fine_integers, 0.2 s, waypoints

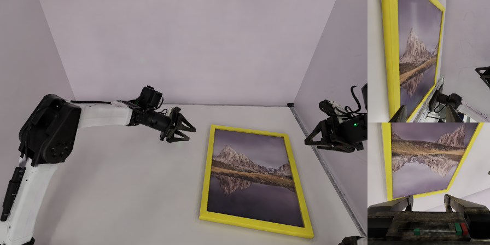R 276 -370 236, 39 40 -83, -8 91 40, 46. L 407 -17 140, -2 -90 -43, 1 -43 90, 45. Camera -168 3 688, 76 0 -65, 1 -100 1
27626,-37024,23601,65,26676,5892,4619,40726,-1700,14000,20182,-72,-234,4489

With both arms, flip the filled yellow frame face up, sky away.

done
